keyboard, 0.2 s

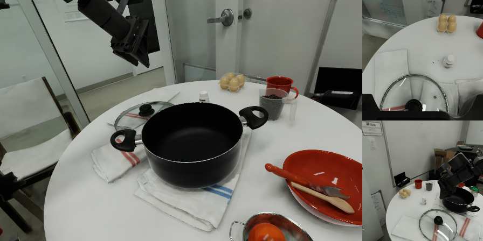R -139 136 545, 43 71 55, 79 0 -62, 49. Camera 356, -6 54 84, 99 11 0

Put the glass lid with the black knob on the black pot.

> a12 f24 s9 k1 q1 j1 z25
